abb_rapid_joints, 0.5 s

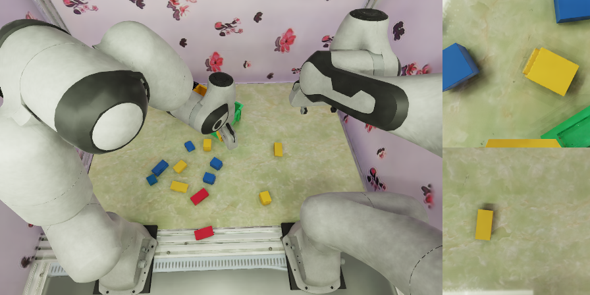R joints 0 -38 1 -158 -1 119 44, 327 -305 316, -2 -3 -100, 4 -100 3, 78. L joints -49 14 9 -140 -4 155 -106, 377 -13 117, 2 -1 -100, 92 40 2, 42. Camera -115 1 851, 51 -1 -86, -2 -100 0
T_ROB_R: MoveAbsJ [0.1,-38.3,1.1,-158.1,-1.1,118.8,44.4], vmax, fine, tool0;
T_ROB_R: g_MoveTo 78.0;
T_ROB_L: MoveAbsJ [-49.5,14.4,8.5,-139.6,-4.4,155.4,-105.8], vmax, fine, tool0;
T_ROB_L: g_MoveTo 41.9;

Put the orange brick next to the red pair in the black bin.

T_ROB_L: MoveAbsJ [-39.4,15.7,8.2,-135.4,-5.0,154.3,-80.8], vmax, fine, tool0;
T_ROB_L: g_MoveTo 23.8;
